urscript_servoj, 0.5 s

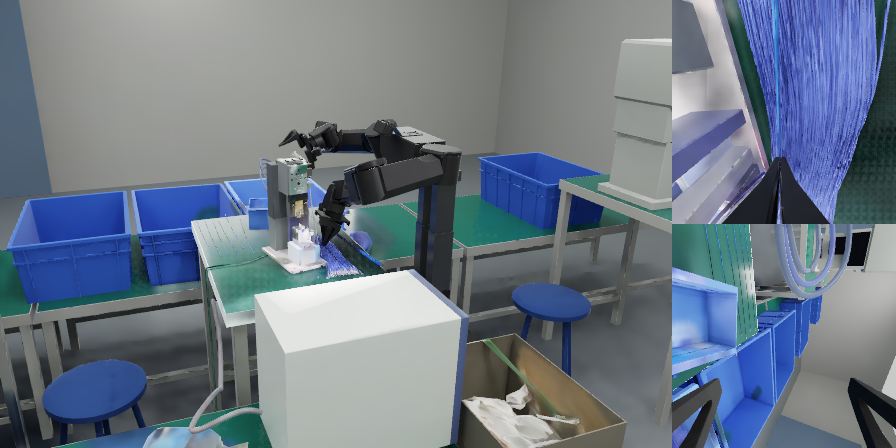R joints -64 67 46 -142 -33 25 82, 364 -239 240, 93 1 -37, 37 0 93, 99. L joints 95 -34 -115 128 63 11 -72, 342 105 43, 32 0 -95, -95 -2 -32, 1. Camera 891 1754 739, -32 -88 -34, -94 34 0
servoj([-1.1147, 1.1679, 0.8059, -2.4838, -0.5739, 0.4303, 1.4241]) # right
rq_move(2) # right
servoj([1.6634, -0.5908, -2.0095, 2.2261, 1.1081, 0.1921, -1.2517]) # left
rq_move(252) # left

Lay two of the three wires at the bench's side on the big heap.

servoj([1.6504, -0.5838, -2.0180, 2.2389, 1.1034, 0.2181, -1.2554]) # left
rq_move(254) # left
